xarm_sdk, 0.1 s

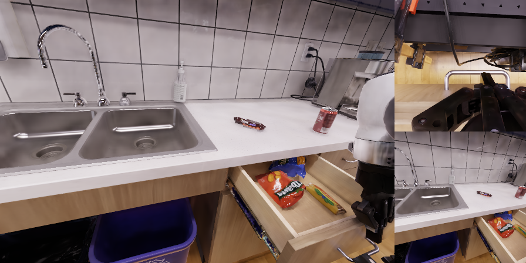R 250 2 126, -34 -1 -94, -6 100 1, 0. Camera 146 456 462, 86 -25 -44, -25 -97 6
arm.set_servo_cartesian([250.4, 2.2, 125.6, 179.2, -20.0, -176.3])
arm.set_gripper_position(0)

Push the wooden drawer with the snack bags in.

arm.set_servo_cartesian([299.4, 3.6, 113.7, 180.2, -9.4, -177.2])
